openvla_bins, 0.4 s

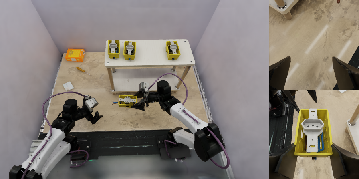R -8 70 869, -99 6 16, 4 -83 56, 61. L -228 129 920, 67 -23 70, 63 69 -37, 86. Camera 983, 3 -50 -87

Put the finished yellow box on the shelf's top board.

143 106 89 128 135 140 150 128 128 128 129 128 127 255
